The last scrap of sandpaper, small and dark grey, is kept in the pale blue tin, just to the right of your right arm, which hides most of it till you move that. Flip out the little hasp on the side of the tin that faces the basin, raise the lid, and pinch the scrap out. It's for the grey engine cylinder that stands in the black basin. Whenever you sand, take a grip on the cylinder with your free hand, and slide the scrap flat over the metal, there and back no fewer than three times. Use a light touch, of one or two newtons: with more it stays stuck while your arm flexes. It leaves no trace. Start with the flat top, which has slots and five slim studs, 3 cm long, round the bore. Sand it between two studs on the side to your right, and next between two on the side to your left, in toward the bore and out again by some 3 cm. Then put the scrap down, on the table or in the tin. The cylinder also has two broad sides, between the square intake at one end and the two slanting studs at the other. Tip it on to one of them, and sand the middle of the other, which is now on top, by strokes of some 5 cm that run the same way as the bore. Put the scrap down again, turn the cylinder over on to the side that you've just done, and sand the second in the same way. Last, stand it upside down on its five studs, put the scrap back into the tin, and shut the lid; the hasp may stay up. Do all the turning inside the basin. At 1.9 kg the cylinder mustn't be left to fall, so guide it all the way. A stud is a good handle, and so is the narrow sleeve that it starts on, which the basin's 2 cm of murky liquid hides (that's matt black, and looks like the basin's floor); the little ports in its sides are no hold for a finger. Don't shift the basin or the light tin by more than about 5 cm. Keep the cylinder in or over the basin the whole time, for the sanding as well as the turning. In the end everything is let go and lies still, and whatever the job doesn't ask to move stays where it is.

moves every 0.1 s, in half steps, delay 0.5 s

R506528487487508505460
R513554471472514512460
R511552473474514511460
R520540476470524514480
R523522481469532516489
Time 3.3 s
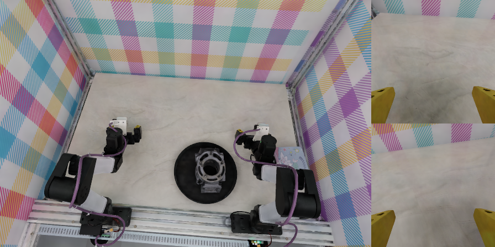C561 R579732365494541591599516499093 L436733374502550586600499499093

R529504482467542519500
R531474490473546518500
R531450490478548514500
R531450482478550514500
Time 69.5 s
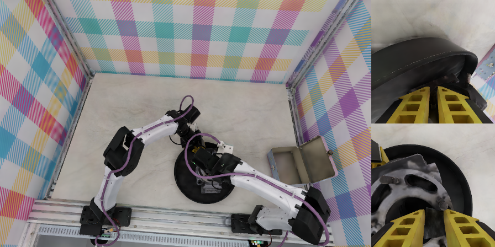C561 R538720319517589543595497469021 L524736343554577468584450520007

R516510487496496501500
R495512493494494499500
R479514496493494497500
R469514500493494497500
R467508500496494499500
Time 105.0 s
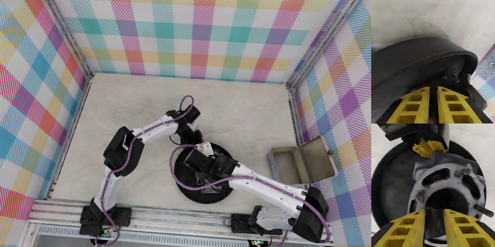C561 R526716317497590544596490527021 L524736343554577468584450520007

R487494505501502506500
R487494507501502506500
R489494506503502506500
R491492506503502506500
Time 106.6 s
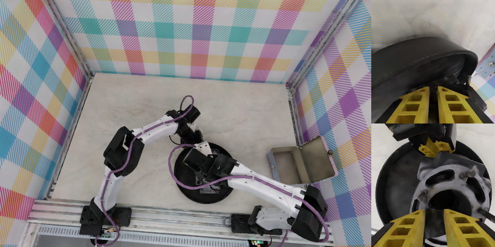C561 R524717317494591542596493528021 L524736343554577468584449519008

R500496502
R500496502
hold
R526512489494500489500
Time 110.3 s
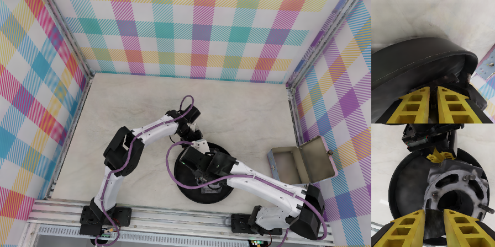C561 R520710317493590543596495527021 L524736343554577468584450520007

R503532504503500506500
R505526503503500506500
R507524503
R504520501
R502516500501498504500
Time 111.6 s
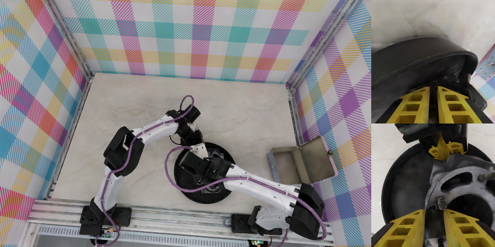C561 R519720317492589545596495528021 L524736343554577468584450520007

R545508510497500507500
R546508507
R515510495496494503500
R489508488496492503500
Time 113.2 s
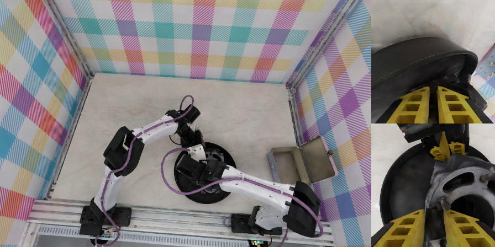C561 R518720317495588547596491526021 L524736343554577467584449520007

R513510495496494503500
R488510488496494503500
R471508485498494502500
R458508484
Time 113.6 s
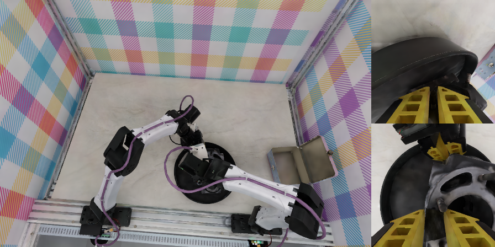C561 R521720318493588546597495525021 L524736343554577467584450521007

R454508483
R448508482493498507500
R456508484494498509500
R467508486492500512500
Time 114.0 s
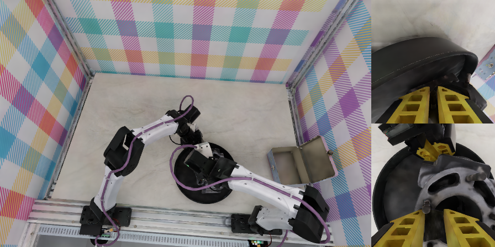C561 R523720318493588546597495525021 L524736343554577467584450522007

R490508492494500511500
R505508495494498509500
R522510500494498509500
R537510503494496509500
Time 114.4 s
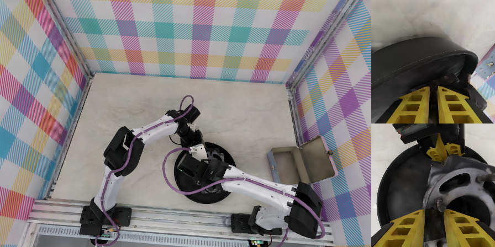C561 R519720317495588548596491527021 L524736343554577467584450520007

R546510505495496507500
R545510503494496503500
R513510493494494503500
R492508489496494501500
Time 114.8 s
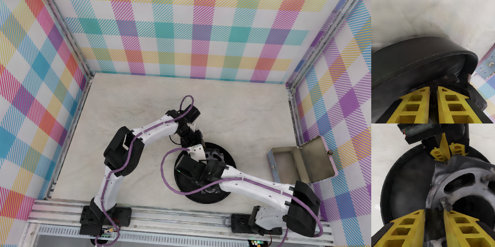C561 R518720317495588547596492526021 L524736343554577467584449520007

R475508487
R462508485
R456506482
R451508481495498507500
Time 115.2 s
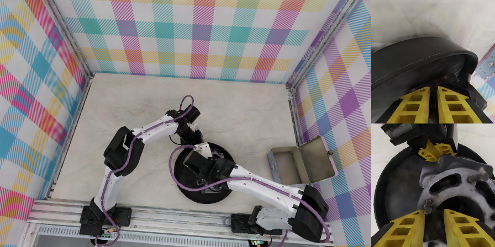C561 R523720318492588546597496525021 L524736343554577467584450521007

R464508485495498507500
R473506487494500509500
R490508492494500509500
R505508495494498509500
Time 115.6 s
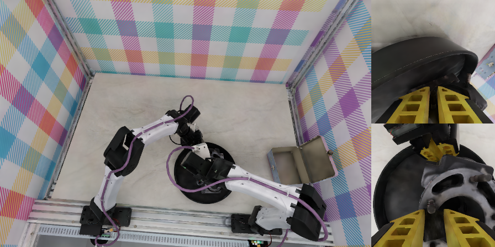C561 R521720318494588547596492526021 L524736343554577467584449520007

R522508500494498509500
R537510503494496509500
R545510503493496507500
R545510501494496503500
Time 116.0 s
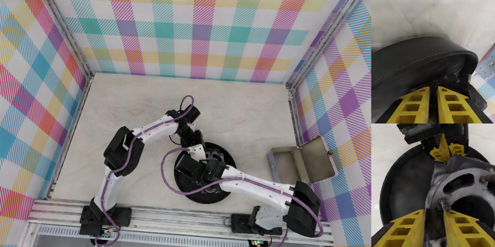C561 R518720317495588548596491526021 L524736343554577467584449520007

R513510493494494503500
R492508489496494501500
R477508486
R471508487
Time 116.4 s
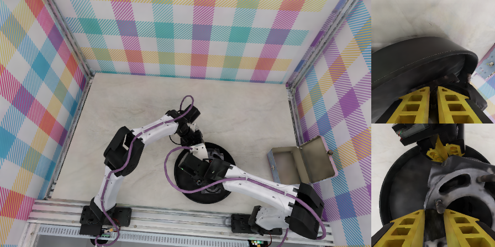C561 R521720318493588547597495525021 L524736343554577467584449520007

R465506486
R467508486495498507500
R467508486496498509500
R469508486494498509500
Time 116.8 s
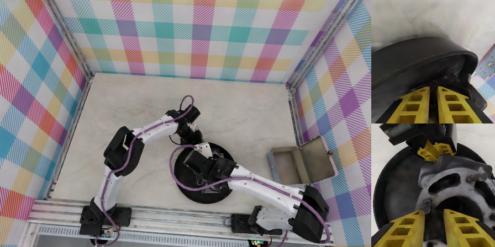C561 R523720318492588546597495525021 L524736343554577467584450521007

R464508485494498509500
R467508486494496509500
R471508485494498509500
R473506487492498510500
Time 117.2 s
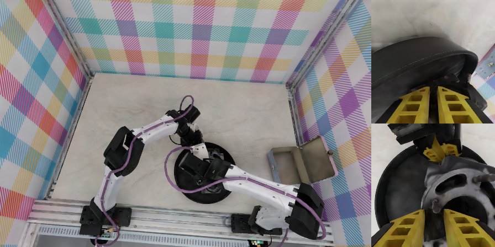C561 R521720318495588547596492526021 L524736343554577467584450520007

R477506488492496510500
R484506491492496510500
R486506491494496509500
R486506491494496509500
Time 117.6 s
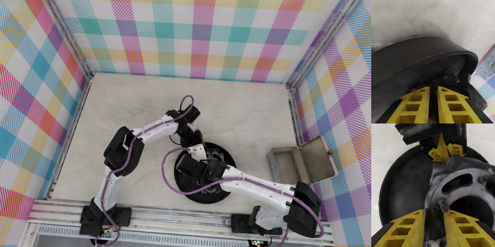C561 R519720317495588548596491526021 L524736343554577467584449520007

R486506491494496509500
R486506491494496509500
R486506491494496509500
R488506490494496509500
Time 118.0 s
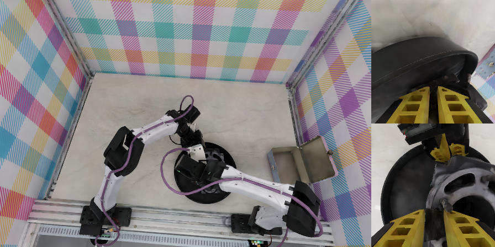C561 R518720317495588548596491526021 L524736343554577467584449520007

R488506492493498507500
R488506492493498507500
R488506492493498507500
R488506492495496507500
R488506492495496507500
R490506492495498505500
R493506493
R495506495
R497506494
R497506494
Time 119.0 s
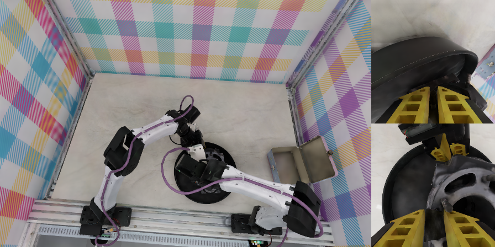C561 R518720317494588547596493526021 L524736343554577467584449520007

R497506496
R497506496
R497506496
R497506496
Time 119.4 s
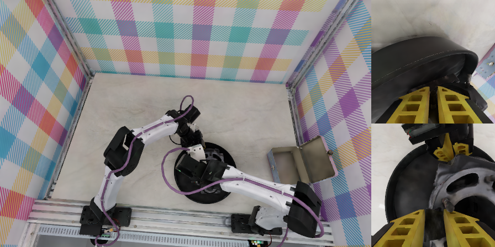C561 R517720317492588546596495526021 L524736343554577467584449520007

R497506496
R497506496
R497506496
R497506496
R505498493497498496500
R513494491495496493500
R514480497497498496500
R515466501498500500500
R515468501
R518468507503502495500
R525470515508504490500
R530470519512506489500
R533470522514506487500
R535470524515508485500
R535470524515508485500
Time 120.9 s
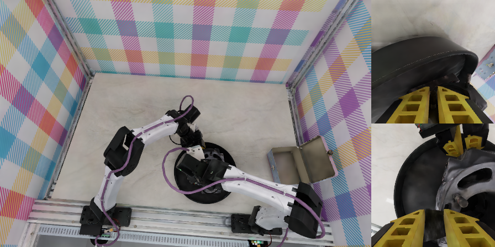C561 R515720314486590540596502529021 L524736343554577467584450522007

R537478521515508485500
R536488519513506485500
R530496517511506486500
R519498515510504490500
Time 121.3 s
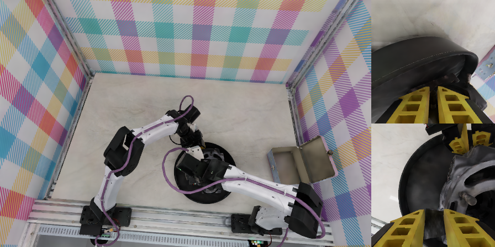C561 R513720313483591538595505530021 L524736343554577467584450522007

R510500510507502493500
R503500506
hold
hold
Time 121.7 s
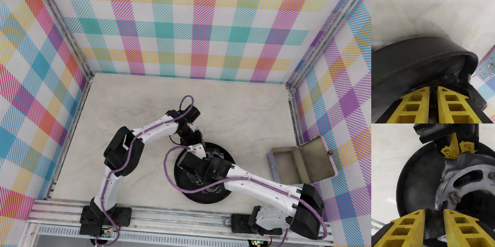C561 R516716315487590541596501529021 L524736343554577467584450522007

R496502499
R496502499
R496502499
R496502499
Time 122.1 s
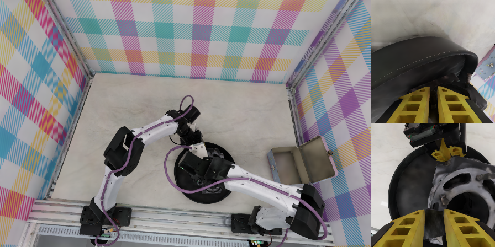C561 R518716316491589545596496527021 L524736343554577467584450522007

R496502499
R496502499
R496504499
R498504498
R498504498
R500514500
R502524500
R504528501
R508534500
R515534501
R519530502
R523524504
R529522503
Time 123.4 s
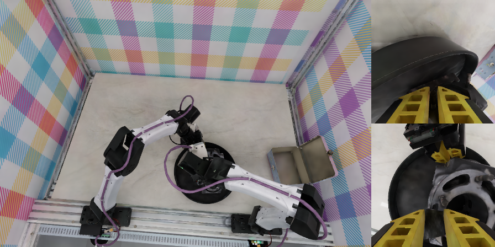C561 R518716317491589546596496527021 L524736343554577467584450521007

R535514503
R542508504
R537506503
R529506501
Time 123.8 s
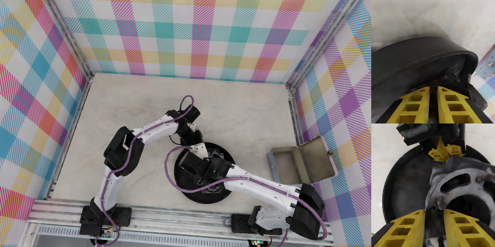C561 R520719317492589545596495527021 L524736343554577467584450521007

R503508493
R481508487
R462508481
R447508480
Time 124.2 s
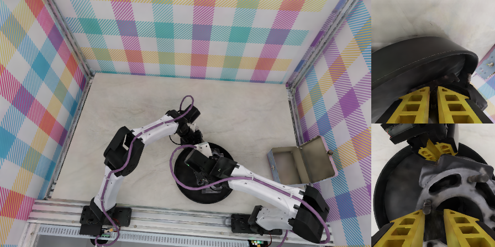C561 R524720319491589545596496527021 L524736343554577467584450521007

R444506482
R444506482498504509500
R457504486498506511500 L500502500496494503500
R465504488498504511500 L500502500496494503500
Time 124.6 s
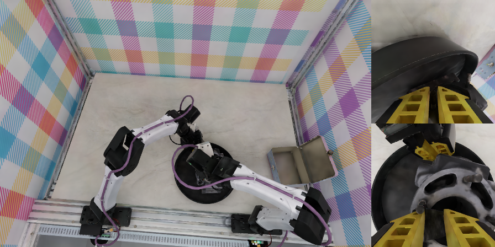C561 R524720318491589545596495528021 L524736343554577467584450520007

R491504496498504511500 L500502500496494503500
R513506502496504509500 L500502500496494503500
R532506506496504509500 L498502500496494503500
R549506509498502509500 L498502500496496503500
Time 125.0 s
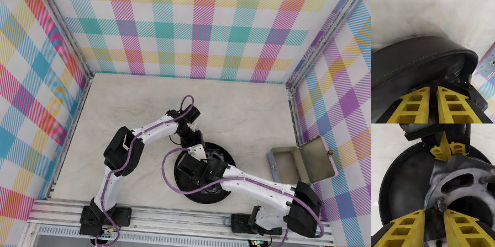C561 R518721317494589546595491529021 L524736343554577467584449518007

R556508507497500507500 L500500498
R556508507
R535508499
R524508499
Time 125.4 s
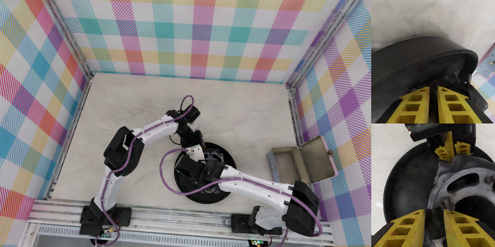C561 R517720316493589546596493528021 L524736343554577467584449519007

R498508492
R477508486
R460508481
R445508480
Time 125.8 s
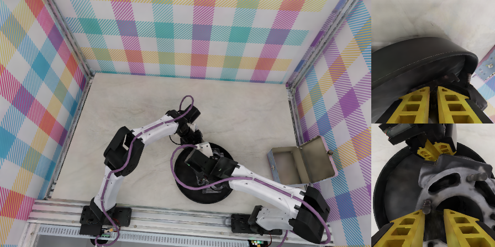C561 R524720319491589545596496526021 L524736343554577467584450522007

R439506479
R439506479498504509500
R456506484498504509500
R469506488498504509500
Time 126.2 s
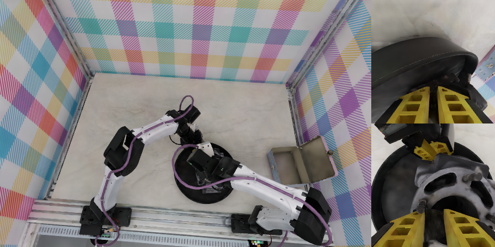C561 R524720319492589545596495528021 L524736343554577467584450522007

R495506495498504509500
R514506499496504509500
R534508506496502509500
R551508508497502507500
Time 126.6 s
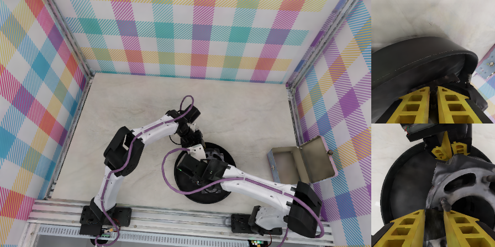C561 R518720316493589546595492529021 L524736343554577467584449520007

R559508509
R554508506
R537508501
R529506501
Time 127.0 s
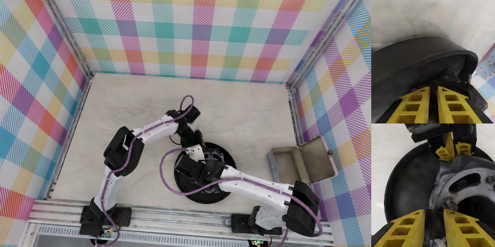C561 R517720316493588546596493528021 L524736343554577467584449520007

R500506492
R481508485
R462508481
R447508480
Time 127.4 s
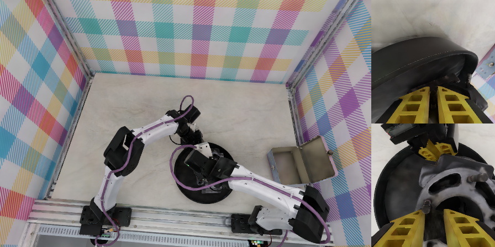C561 R524720319491589545596496526021 L524736343554577467584450520007

R444506482
R442506483498504509500
R457504486496504511500
R467504488496504511500
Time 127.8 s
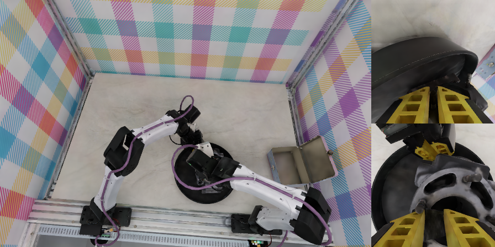C561 R524720318492589545596495528021 L524736343554577467584450520007

R493506493496504511500
R512506500496502509500
R531508504496502509500
R548508507496502509500
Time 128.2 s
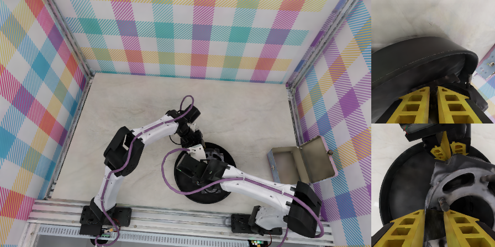C561 R518721317494588546595491529021 L524736343554577467584450520007

R559508509
R556508507
R539508501
R531508500
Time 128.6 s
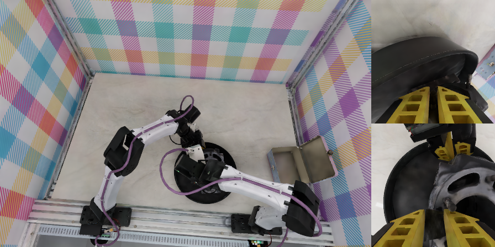C561 R517720317493589546596493528021 L524736343554577467584450520007

R505508495
R483508487
R464508483
R449508481
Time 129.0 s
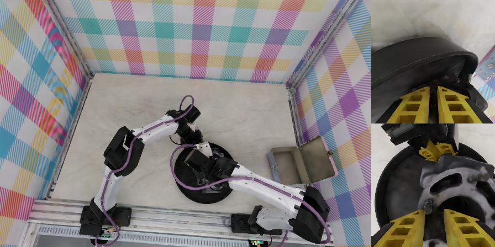C561 R523720319490589545596497526021 L524736343554578468584450522007

R443506480
R441506481497502507500
R476506490498504509500
R506506499498504509500
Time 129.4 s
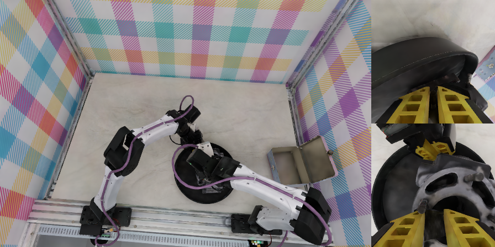C561 R524720318491589545596496528021 L524736343554578468584450522007

R514506499498504511500
R523506502498502509500
R531508502497502507500
R535508501
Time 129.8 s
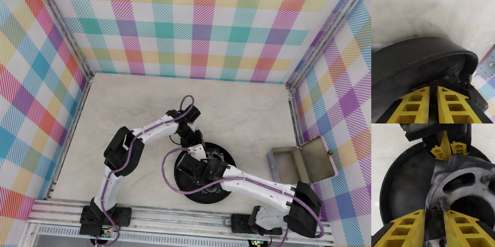C561 R518721317494589546595492529021 L524736343554578467584450520007

R532508498
R530508496
R524508495
R524508497
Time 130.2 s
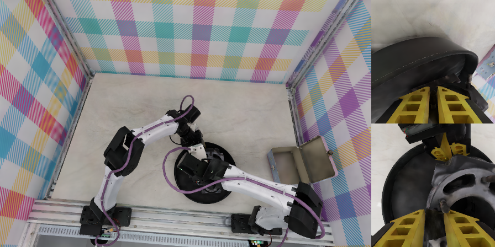C561 R519720317492589546596494527021 L524736343554578467584450520007

R524506499
R527506501
R522506498
R516506497
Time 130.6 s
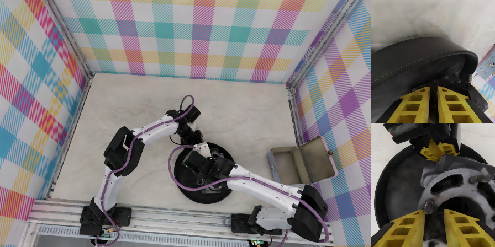C561 R522720318492589545596495527021 L524736343554578467584450520007

R511506494
R509506494
R509506494
R509506494
